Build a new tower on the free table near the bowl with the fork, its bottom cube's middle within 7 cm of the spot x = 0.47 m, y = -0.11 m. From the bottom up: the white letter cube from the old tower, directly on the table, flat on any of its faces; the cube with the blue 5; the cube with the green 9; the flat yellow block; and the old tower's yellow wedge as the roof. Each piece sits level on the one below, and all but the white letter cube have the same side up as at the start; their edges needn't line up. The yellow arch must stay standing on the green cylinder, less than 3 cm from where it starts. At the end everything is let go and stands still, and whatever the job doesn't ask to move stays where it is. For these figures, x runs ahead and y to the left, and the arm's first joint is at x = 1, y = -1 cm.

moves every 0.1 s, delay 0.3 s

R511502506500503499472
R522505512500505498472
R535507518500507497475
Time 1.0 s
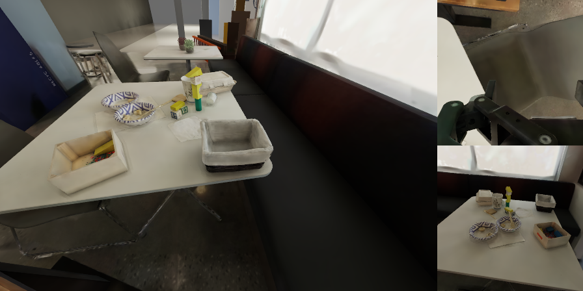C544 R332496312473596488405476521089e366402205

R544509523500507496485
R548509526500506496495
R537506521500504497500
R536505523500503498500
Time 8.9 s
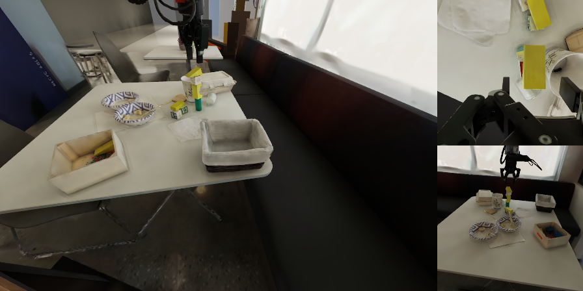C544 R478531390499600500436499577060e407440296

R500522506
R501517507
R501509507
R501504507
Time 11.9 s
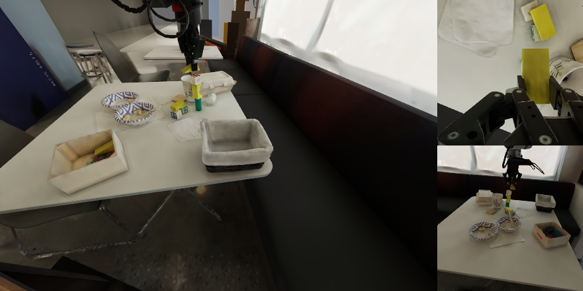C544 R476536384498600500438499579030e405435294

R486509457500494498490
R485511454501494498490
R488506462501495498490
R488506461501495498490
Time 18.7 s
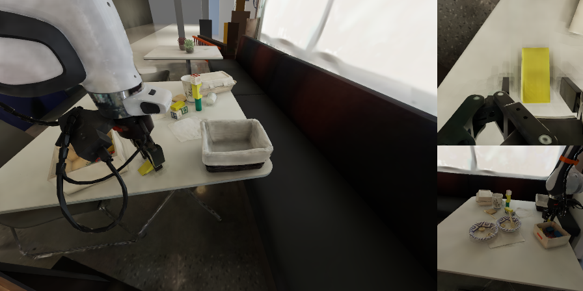C544 R454578312500600500425500566061e405417276

R510459546
R510468540497501500500
R508479525496502500500
R510481524496502500500
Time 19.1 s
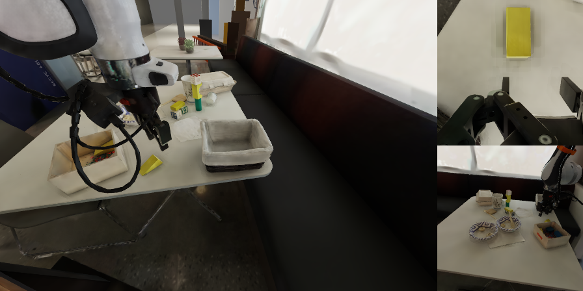C544 R457567324500600503424498565061e401414275

R511482526495502500500
R514480531495501500500
R512485526495501500500
R513486527495501500500
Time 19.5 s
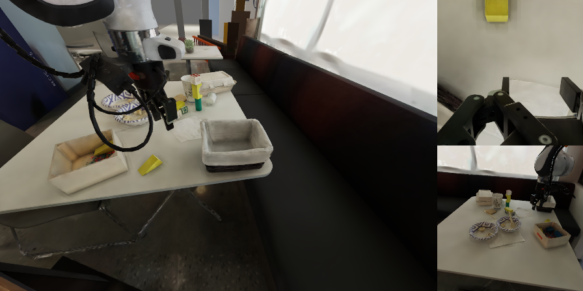C544 R460560336500600504425497566061e399414275

R513486529495502499500
R515483533494502499500
R513486527494501499500
R514486528494501499500
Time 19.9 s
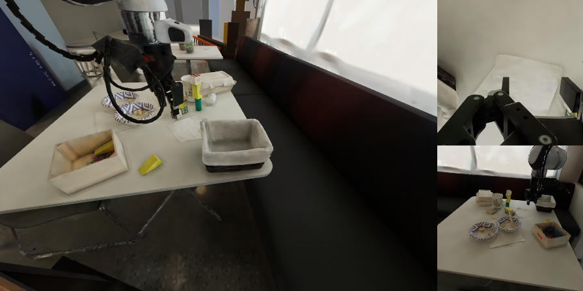C544 R463554346499600505425496565061e399415278

R515485529494502499500
R517483533494502499500
R514486527495502498500
R515486529495502498500
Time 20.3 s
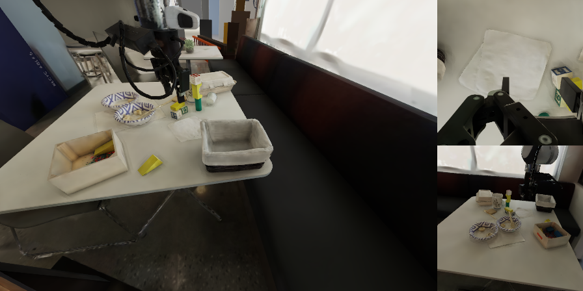C544 R465549356498600505424496565061e400418281

R515486530494502498500
R516483534494502498500
R514486528494501498500
R515488529494501498500
